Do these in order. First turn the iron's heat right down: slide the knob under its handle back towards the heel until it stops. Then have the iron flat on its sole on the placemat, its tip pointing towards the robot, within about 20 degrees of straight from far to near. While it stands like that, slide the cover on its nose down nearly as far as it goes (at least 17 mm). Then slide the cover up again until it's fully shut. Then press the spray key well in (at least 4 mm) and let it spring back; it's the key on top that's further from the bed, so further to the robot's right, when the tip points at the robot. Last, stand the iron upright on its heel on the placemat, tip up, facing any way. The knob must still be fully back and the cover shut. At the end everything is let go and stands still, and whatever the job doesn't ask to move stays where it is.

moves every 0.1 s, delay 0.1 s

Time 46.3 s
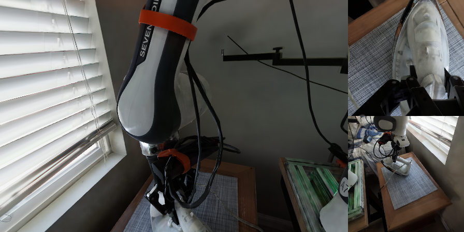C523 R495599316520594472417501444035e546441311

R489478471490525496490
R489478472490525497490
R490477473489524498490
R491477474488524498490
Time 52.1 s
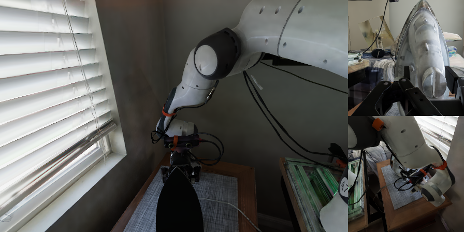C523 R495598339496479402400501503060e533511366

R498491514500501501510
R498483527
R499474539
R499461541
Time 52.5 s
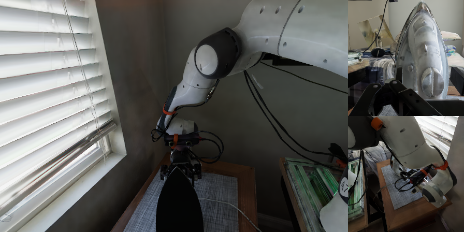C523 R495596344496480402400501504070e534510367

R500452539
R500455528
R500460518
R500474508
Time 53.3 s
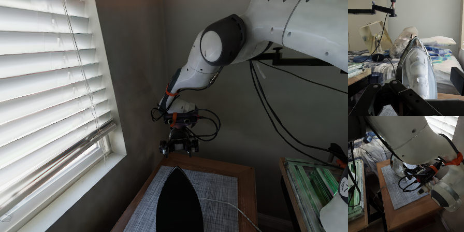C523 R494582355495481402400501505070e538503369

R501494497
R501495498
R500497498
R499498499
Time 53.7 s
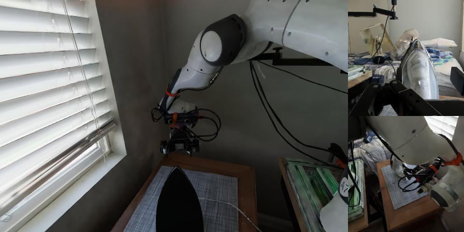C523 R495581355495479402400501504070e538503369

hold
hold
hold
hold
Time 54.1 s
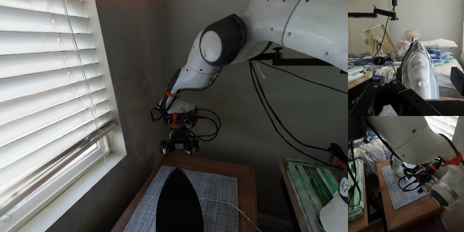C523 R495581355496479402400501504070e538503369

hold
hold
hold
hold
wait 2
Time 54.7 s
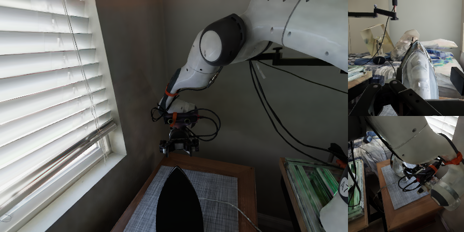C523 R495580355496479402400500504070e538503369

hold
hold
hold
hold
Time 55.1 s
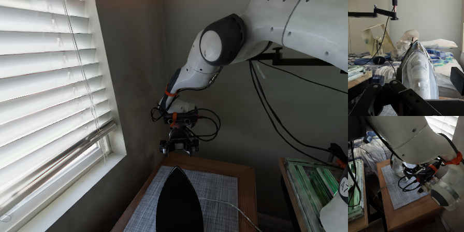C523 R495580355496479402400500504070e538503369

hold
hold
hold
hold
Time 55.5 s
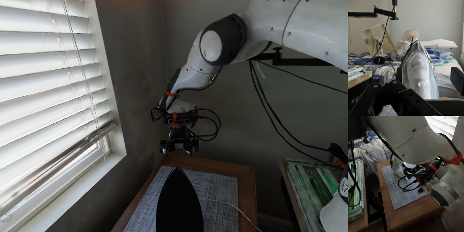C523 R495580355496479402400500504070e538503369

done
